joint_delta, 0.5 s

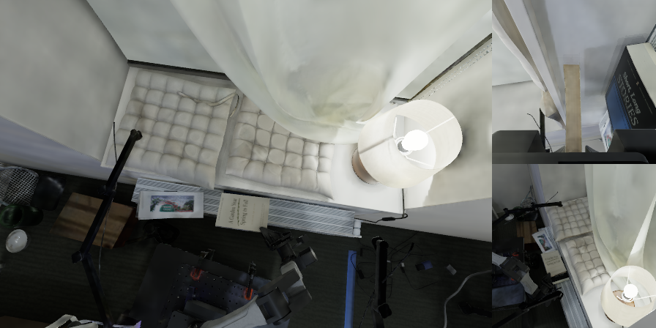R joints -41 163 82 8 -85 23, 377 -105 -50, 68 73 -8, -14 1 -99, 21. Camera 364 -45 1046, 22 8 -97, 33 -95 0

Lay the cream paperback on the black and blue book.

R489616667480483491479
